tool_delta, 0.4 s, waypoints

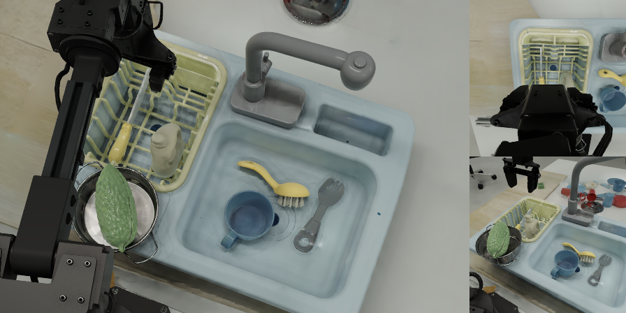R -111 662 337, -2 100 0, 94 2 -35, 52. Camera 844, 0 94 33, 100 0 0

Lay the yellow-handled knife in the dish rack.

R499503498499500500501
